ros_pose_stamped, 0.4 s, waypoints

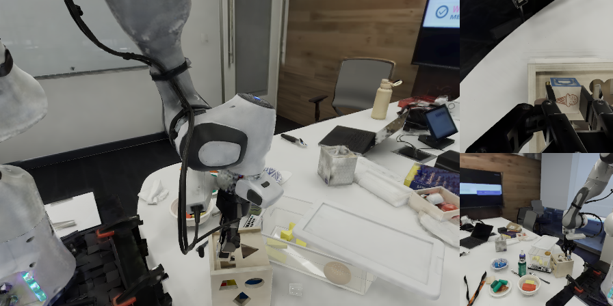R 359 -112 176, -18 8 -98, 43 90 0, 29. Camera 136 -520 645, 46 77 -44, 86 -52 -1
pose: {position: {x: 0.3590, y: -0.1124, z: 0.1763}, orientation: {x: -0.221, y: -0.970, z: -0.020, w: 0.097}}
gripper: {position: 0.0292}

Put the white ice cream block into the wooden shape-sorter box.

pose: {position: {x: 0.3655, y: -0.1163, z: 0.1636}, orientation: {x: -0.231, y: -0.967, z: -0.036, w: 0.104}}
gripper: {position: 0.0000}
